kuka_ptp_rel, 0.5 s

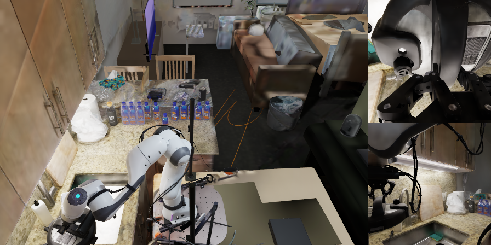R joints -11 -15 42 -122 -16 125 64, 502 256 468, 40 -21 -89, 40 92 -3, 29. Camera 17 964 1626, -7 -77 -63, -100 10 0

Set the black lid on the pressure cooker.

PTP_REL {A1 0.74, A2 5.72, A3 2.44, A4 4.73, A5 -4.91, A6 -2.33, A7 4.47}
GRIP(0.4)
